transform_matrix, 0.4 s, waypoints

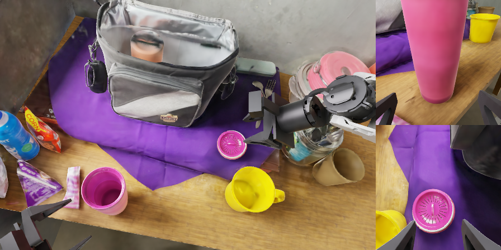R 489 -207 180, 19 46 -87, 96 -28 7, 50. L 368 189 73, 44 -89 -13, -90 -44 -1, 89. Camera 302 52 643, 41 -23 -88, -18 -97 16
right matrix: 0.210 0.958 0.194 0.489 0.845 -0.278 0.457 -0.207 0.491 0.068 -0.868 0.180; gripper: 0.050
left matrix: 0.051 -0.897 0.439 0.368 -0.121 -0.442 -0.889 0.189 0.991 -0.008 -0.132 0.073; gripper: 0.089

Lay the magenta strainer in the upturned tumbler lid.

right matrix: 0.215 0.959 0.184 0.485 0.813 -0.281 0.511 -0.213 0.542 0.040 -0.840 0.192; gripper: 0.051
left matrix: 0.043 -0.901 0.431 0.369 -0.117 -0.433 -0.894 0.189 0.992 -0.012 -0.124 0.073; gripper: 0.090
